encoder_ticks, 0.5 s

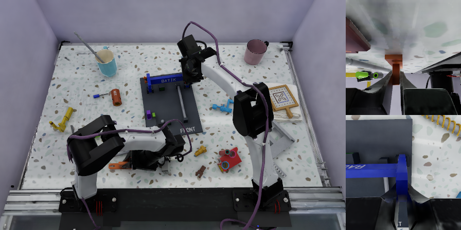R joints 29 129 114 -47 10 18, 464 -62 85, 48 8 -87, 15 -99 -1, 12. L joints -62 108 60 -69 -14 24, 129 178 27, -1 50 -87, -100 -1 0, 12. Camera -168 10 949, 48 0 -88, -1 -100 0
2381,3511,3347,1510,2158,2255,12,1340,3274,2726,1267,1894,2326,12

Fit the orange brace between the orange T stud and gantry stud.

2381,3511,3347,1510,2158,2255,0,1375,3187,2798,1166,1904,2389,0
